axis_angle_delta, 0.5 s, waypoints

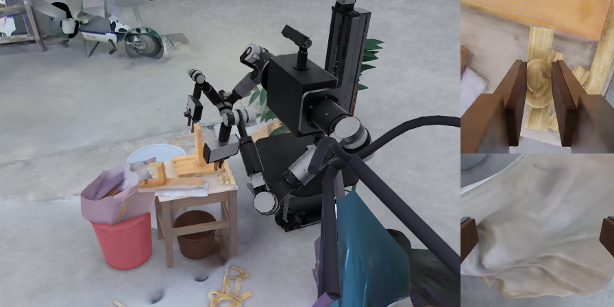R 403 -464 355, 23 2 -97, 0 -100 -3, 74. L 446 153 510, 5 -30 -95, -98 -18 0, 14. Camera 868 1477 1529, -28 -78 -56, -94 34 0

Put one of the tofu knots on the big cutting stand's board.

left position: -3.3 -6.4 1.2; rotation: 0.00 -0.01 1.00 34.8; gripper: 1.4
